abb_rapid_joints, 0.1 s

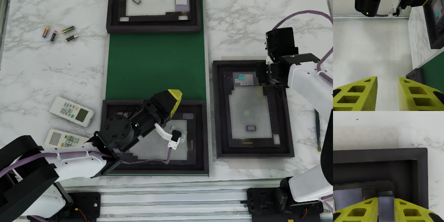R joints 7 97 57 -30 10 5, 362 -303 38, 35 -16 -92, -7 -99 14, 16. L joints -50 92 22 68 0 91, 258 -19 166, 63 -78 -3, -1 3 -100, 19. Camera -1 -2 856, 30 2 -95, -2 -100 -3
T_ROB_R: MoveAbsJ [6.7,97.1,56.9,-29.9,10.4,5.3], vmax, fine, tool0;
T_ROB_R: g_MoveTo 15.7;
T_ROB_L: MoveAbsJ [-50.2,92.2,22.1,68.4,-0.1,91.1], vmax, fine, tool0;
T_ROB_L: g_MoveTo 19.5;

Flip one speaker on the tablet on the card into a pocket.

T_ROB_R: MoveAbsJ [6.7,97.1,56.9,-30.0,10.3,5.3], vmax, fine, tool0;
T_ROB_R: g_MoveTo 15.5;
T_ROB_L: g_MoveTo 20.0;
